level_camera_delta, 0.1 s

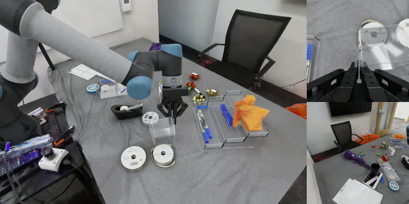R 48 514 438, -1 91 -40, -100 -3 -6, 3. Camera 613, -4 67 74, 100 6 0

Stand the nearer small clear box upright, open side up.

R501495500500500499497
